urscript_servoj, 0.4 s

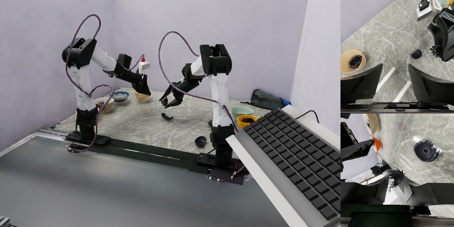R joints 32 112 78 -23 -44 37, 293 39 116, -4 79 -61, 14 -60 -79, 45. L joints -7 85 48 3 37 24, 378 172 140, 59 -68 -44, -76 -64 -3, 80. Camera -875 -388 592, 87 30 -40, 32 -95 0
servoj([0.5669, 1.9608, 1.3612, -0.4005, -0.7600, 0.6531]) # right
rq_move(121) # right
servoj([-0.1179, 1.4856, 0.8350, 0.0563, 0.6496, 0.4229]) # left
rq_move(17) # left

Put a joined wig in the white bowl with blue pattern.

servoj([0.4937, 2.0343, 1.2841, 0.1144, -1.0480, 0.6109]) # right
rq_move(140) # right
servoj([-0.1786, 1.4335, 0.6051, 0.4136, 0.8968, 0.5666]) # left
rq_move(19) # left
